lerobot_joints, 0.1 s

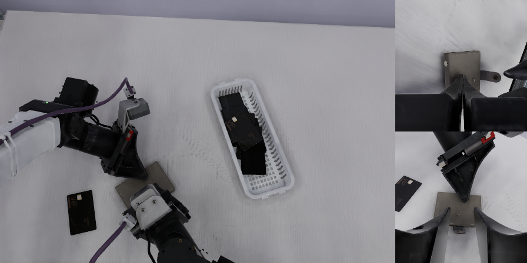R joints 64 111 47 51 28 -4, 280 100 80, 78 58 -22, 62 -77 15, 39. L joints -9 119 76 -40 53 27, 337 124 31, -6 -81 -59, -61 -44 66, 0. Camera 138 0 752, 38 2 -92, 5 -100 0
{"right_j1.pos": 64.0, "right_j2.pos": 111.2, "right_j3.pos": 46.8, "right_j4.pos": 51.4, "right_j5.pos": 27.7, "right_j6.pos": -3.6, "right_grip.pos": 45, "left_j1.pos": -9.2, "left_j2.pos": 119.0, "left_j3.pos": 76.3, "left_j4.pos": -40.1, "left_j5.pos": 53.3, "left_j6.pos": 26.8, "left_grip.pos": 0}

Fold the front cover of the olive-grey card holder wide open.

{"right_j1.pos": 65.3, "right_j2.pos": 110.1, "right_j3.pos": 47.9, "right_j4.pos": 43.4, "right_j5.pos": 26.9, "right_j6.pos": -16.5, "right_grip.pos": 46, "left_j1.pos": -9.2, "left_j2.pos": 120.4, "left_j3.pos": 74.7, "left_j4.pos": -39.8, "left_j5.pos": 47.7, "left_j6.pos": 28.0, "left_grip.pos": 0}
